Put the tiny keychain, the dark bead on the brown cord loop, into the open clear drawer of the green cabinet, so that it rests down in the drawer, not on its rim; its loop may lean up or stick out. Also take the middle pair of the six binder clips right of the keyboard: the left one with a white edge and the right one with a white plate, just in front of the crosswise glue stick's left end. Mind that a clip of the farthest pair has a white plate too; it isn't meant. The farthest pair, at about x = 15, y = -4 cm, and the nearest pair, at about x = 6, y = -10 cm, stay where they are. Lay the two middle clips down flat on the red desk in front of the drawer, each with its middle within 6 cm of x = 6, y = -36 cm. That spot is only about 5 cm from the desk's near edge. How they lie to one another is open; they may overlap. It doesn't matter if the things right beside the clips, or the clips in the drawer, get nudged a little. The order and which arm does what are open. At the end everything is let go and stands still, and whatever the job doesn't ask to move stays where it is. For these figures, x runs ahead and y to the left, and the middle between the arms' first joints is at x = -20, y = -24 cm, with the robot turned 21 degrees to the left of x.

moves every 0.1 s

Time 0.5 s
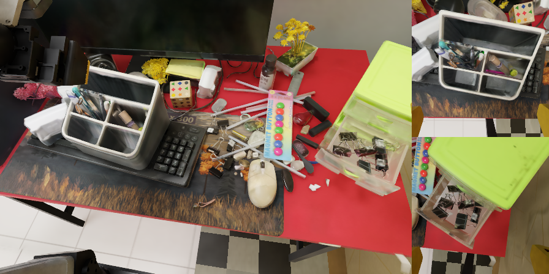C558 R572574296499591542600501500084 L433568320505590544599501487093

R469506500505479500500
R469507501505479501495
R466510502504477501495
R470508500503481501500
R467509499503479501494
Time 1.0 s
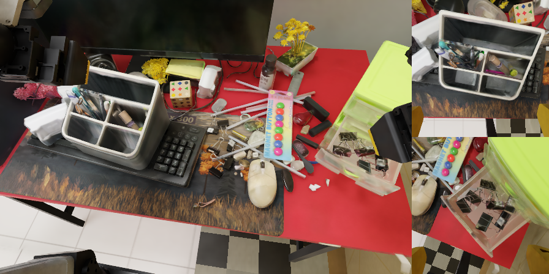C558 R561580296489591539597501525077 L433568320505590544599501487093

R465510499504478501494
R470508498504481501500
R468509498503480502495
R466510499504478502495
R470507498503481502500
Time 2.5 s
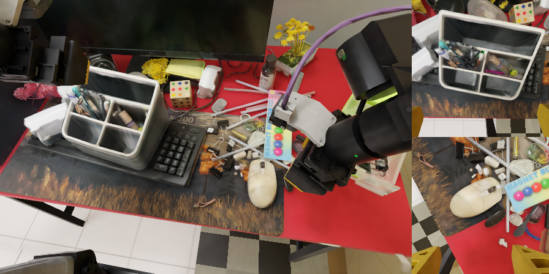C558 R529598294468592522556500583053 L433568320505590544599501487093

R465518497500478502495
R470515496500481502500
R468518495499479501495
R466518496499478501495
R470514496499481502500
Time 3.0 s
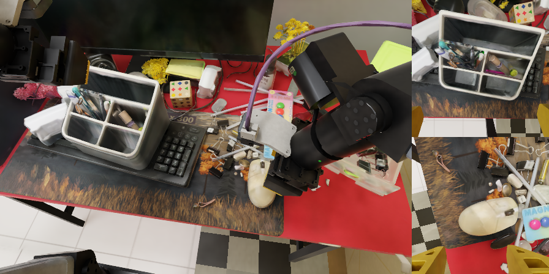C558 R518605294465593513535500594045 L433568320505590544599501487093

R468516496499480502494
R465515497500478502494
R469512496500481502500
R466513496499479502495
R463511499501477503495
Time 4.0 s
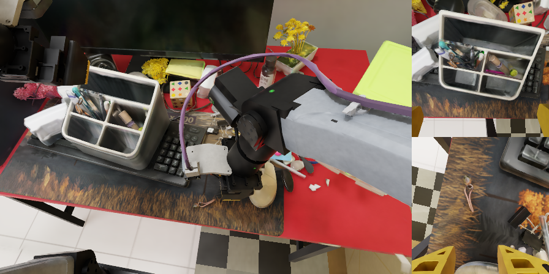C558 R498619293466594495489502599030 L433568320505590544599501487093

R469514496500485503500
R470514497500486503500
R474516498499490503500
R480514499499494503500
R482512500499496504500
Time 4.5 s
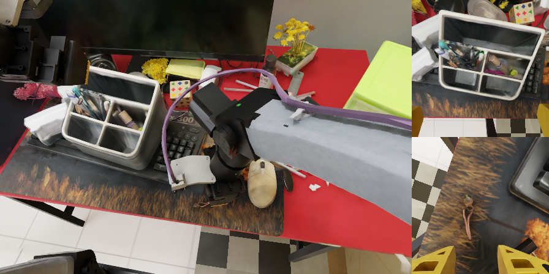C558 R491626293467594491478501597030 L433568320505590544599501487093

R484511498499497504500
R486511497499497503500
R488511494498498502500
R492511492496498501500
R495513491495498500500
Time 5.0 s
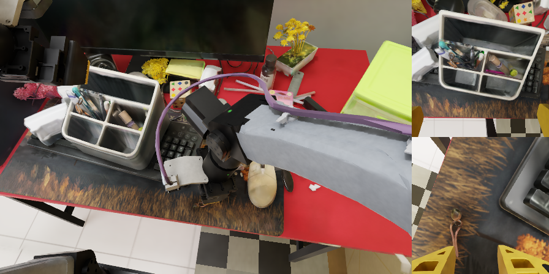C558 R487629295465593494476497597030 L433568320505590544599501487093

R497514491495499500500
R497515490495499500500
R497514490495499500500
R497511490495499500500
R498509490495499500500
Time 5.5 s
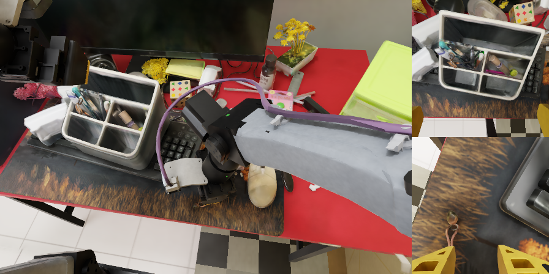C558 R487631295465593494476497597030 L433568320505590544599501487093

R498508489495499500500
R499507489495499500500
R499507489495499500500
R499506490495499500500
R499504493496499500500
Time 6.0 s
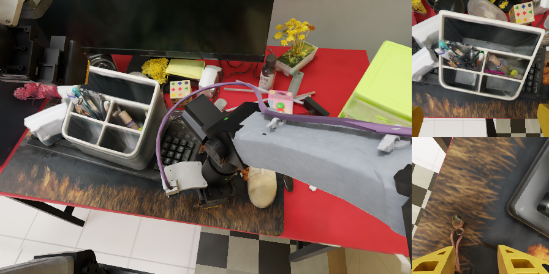C558 R486633293465593491475499597030 L433568320505590544599501487093

R500502495
R500500497
hold
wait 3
R499500498
R497500495
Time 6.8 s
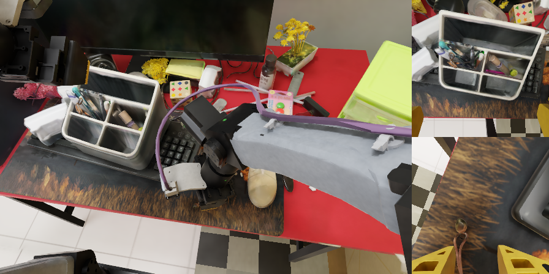C558 R485633292464593490474501597030 L433568320505590544599501487093

R497499495
R497499494
R497499495
R498499495
R496498496501500500500
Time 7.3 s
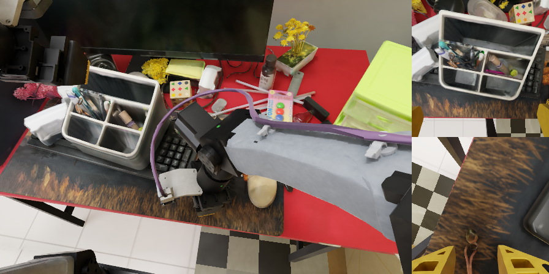C558 R484634289465593488474503596030 L433568320505590544599501487093

R496498496
R496497497
R496499498
R497501499503500501500
R498503501
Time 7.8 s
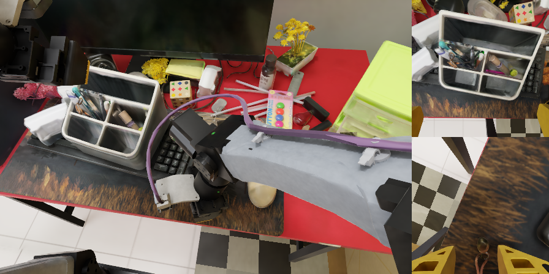C558 R483635286466593486473504596030 L433568320505590544599501487093

R498505503503500501500
R498503506504500501500
R498505506503500501500
R499508505503500501500
R499509505
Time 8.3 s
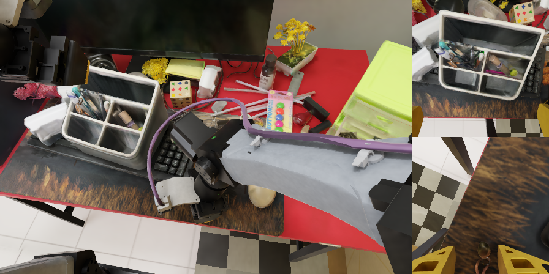C558 R483636286465593487473503596030 L433568320505590544599501487093

R499510505
R498509506
R499508505
R500500500500500500500
R500500500
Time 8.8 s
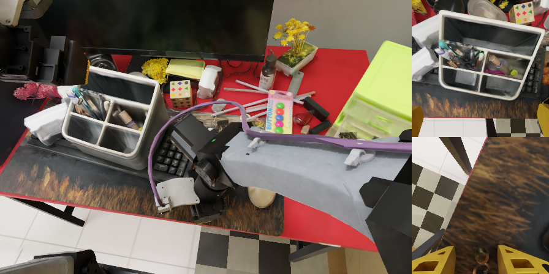C558 R482638286464593487473503596030 L433568320505590544599501487093

hold
hold
R499500501500500500477
R499500501500500500477
R500500501500500500489
hold
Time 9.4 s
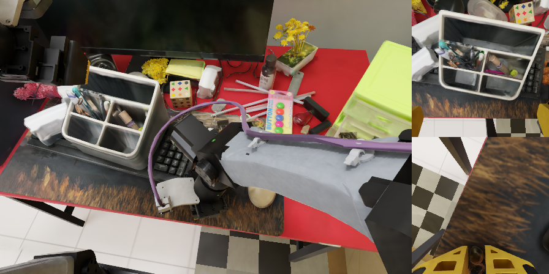C558 R482638287464593487473503596009 L433568320505590544599501487093

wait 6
R500494500
R500487500
R502471500500502500500
R504454501501503501500
R510451502501510501500
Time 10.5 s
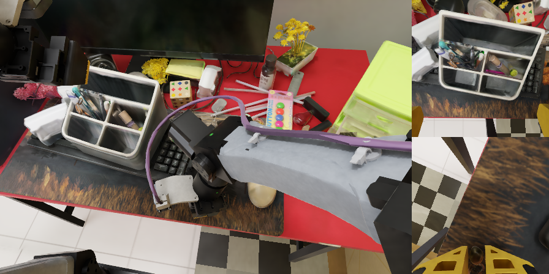C558 R482634286466593486474505596009 L433568320505590544599501487093

R516451504502517502500
R521459506503523502500
R525469508503527502500
R531479508502530500500
R531483510503531499500
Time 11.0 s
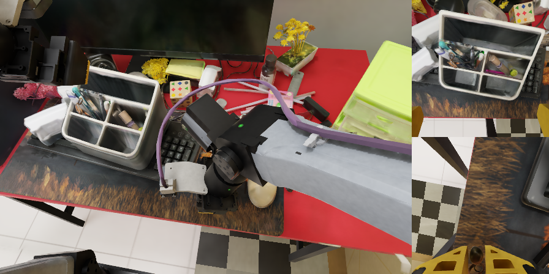C558 R488623286461592494499506600009 L433568320505590544599501487093

R528481514504531500500
R527480516506532500500
R527479517507532501500
R527480517507532501500
R527479519508533501500
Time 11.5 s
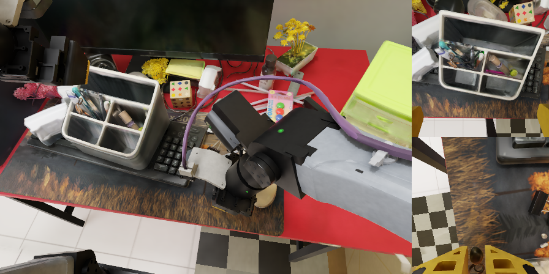C558 R497619287463593505533508594009 L433568320505590544599501487093

R527479520509533501500
R527480519509533501500
R528480519509533500500
R529480519509533500500
R531480519508534500500
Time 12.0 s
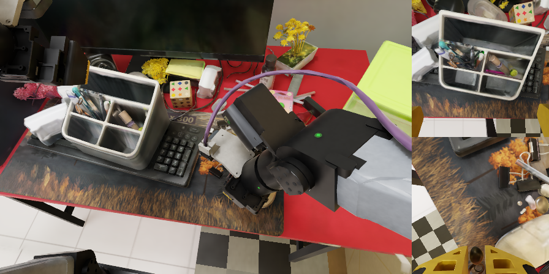C558 R504614290467593519563507577009 L433568320505590544599501487093

R533481517508534499500
R534482515507534499500
R536483512507534498500
R537483511506534498500
R538482511506534497500
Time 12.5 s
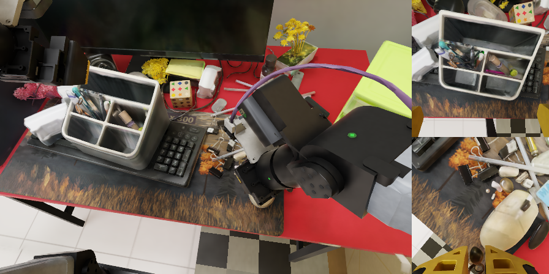C558 R512610293476592530586506550009 L433568320505590544599501487093

R538482511506534497500
R538479512507534497500
R537475514509534497500
R536471515510534498500
R535468516511534498500
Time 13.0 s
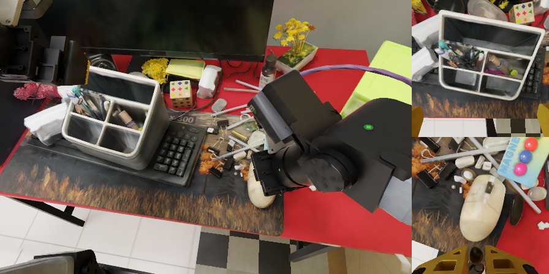C558 R520609294490594533598503521009 L433568320505590544599501487093

R536469515511534497500
R537469514510534497500
R539471513510533496500
R541473513509533496500
R548478513508526495500
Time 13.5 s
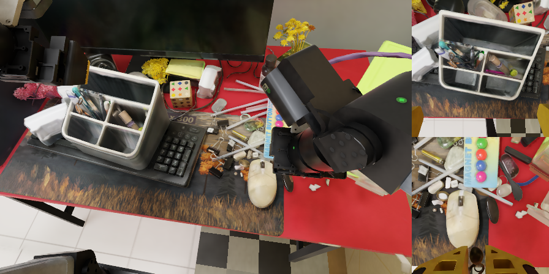C558 R530602299504592538598503482009 L433568320505590544599501487093

R555480515507520495500
R554483514506513495500
R552482514507507495500
R549481513507502495500
R549480513507499496500
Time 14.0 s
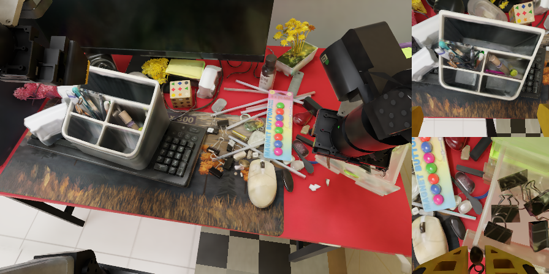C558 R549601303514593535594500465009 L433568320505590544599501487093

R535480510507497497500
R528486509508496498500
R523490509509496498500
R523494510510496498500
R519499508510498497500
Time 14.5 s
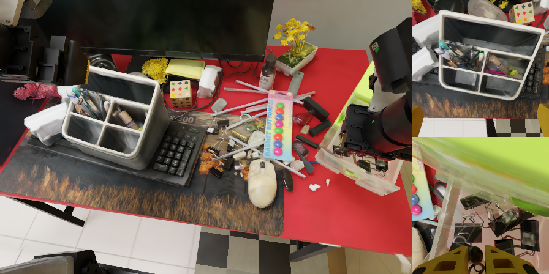C558 R559603304513593534594500465009 L433568320505590544599501487093

R511502506509497497500
R507500507509498497500
R507497508510499497500
R508496508510500497500
R508494507510500497500
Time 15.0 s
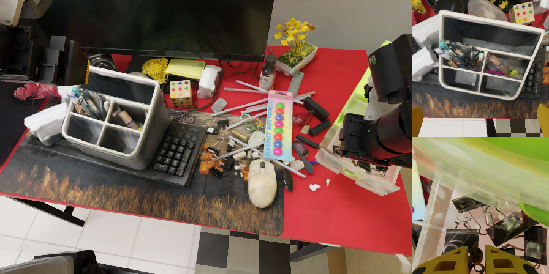C558 R560608304512593534595499468009 L433568320505590544599501487093

R508494507510500497500
R508495507510501498500
R508495507510501498500
R508493506509501497500
R508492504508501497500
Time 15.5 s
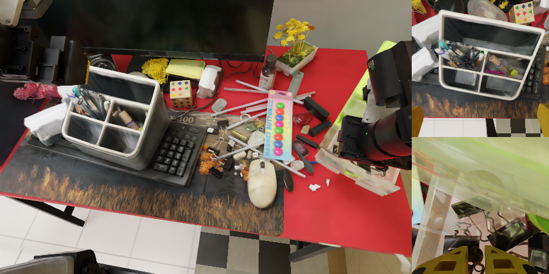C558 R560609305512592536595500468009 L433568320505590544599501487093

R507492503507501497500
R507492503507501497500
R507492503507501497500
R507492503507501497500
R507491503506501497500
R507492504505501497500
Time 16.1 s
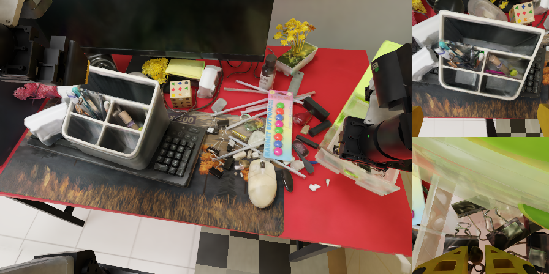C558 R560608305512591540595501468009 L433568320505590544599501487093

R506494504503501497500
R505497502502501498500
R504499501
R502499500
R501500500
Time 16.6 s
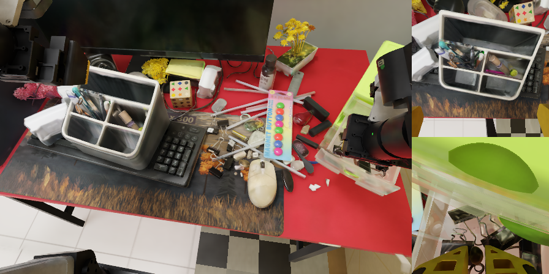C558 R562607306514590542594500467009 L433568320505590544599501487093

hold
hold
hold
R499500499500500500511
R499500499500500500511
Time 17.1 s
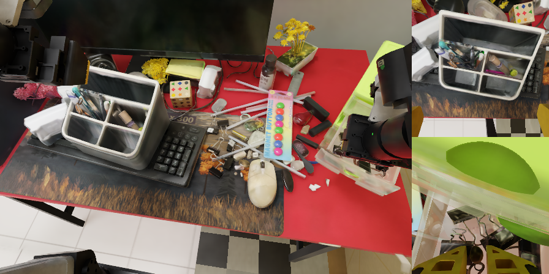C558 R562607306514590542594500467015 L433568320505590544599501487093

R499500500500500500508
hold
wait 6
R500494500
R500487500
R494473502
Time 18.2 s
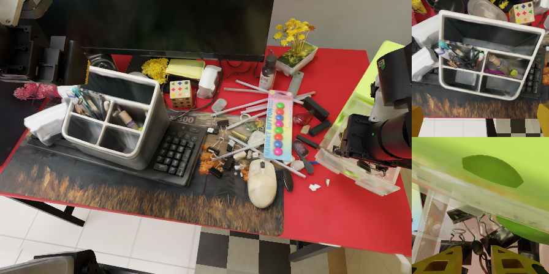C558 R562606306515590542594500467019 L433568320505590544599501487093

R487460503500501500500
R474466506499503500500
R463484504496504500500
R460502501492506500500
R461509501491509500500
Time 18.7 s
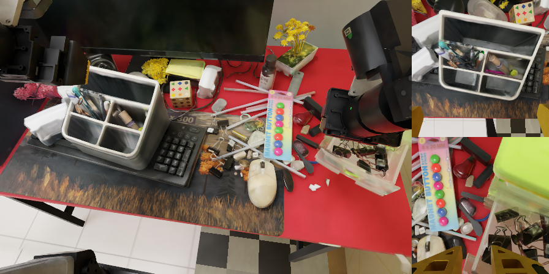C558 R549596311514588545595502468019 L433568320505590544599501487093

R463506504493510500500
R462505506495511500500
R475505503496509500500
R477510503493509500500
R476514505491509501500
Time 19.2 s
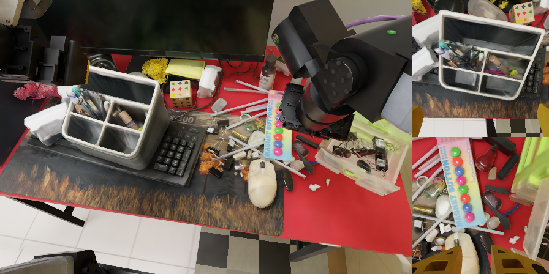C558 R535598315515590541592503461019 L433568320505590544599501487093

R467519509490509501500
R474517504491507501500
R475519501489507501500
R473519502488507502500
R465523505487506504500
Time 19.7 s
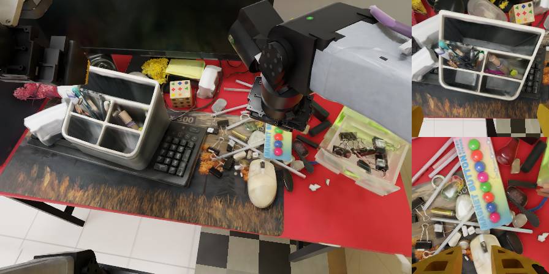C558 R523603322515592535589503454019 L433568320505590544599501487093

R471523499487505503500
R471524496485505504500
R469523497485506504500
R462526500484506505500
R470525494485504504500
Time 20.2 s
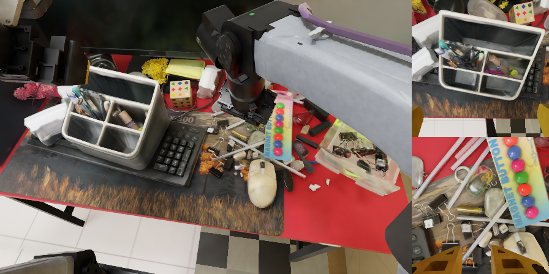C558 R511610328511596527586504449019 L433568320505590544599501487093

R472529491484504503500
R473529491484504503500
R469530495485504503500
R475528491486503502500
R483528486487502501500
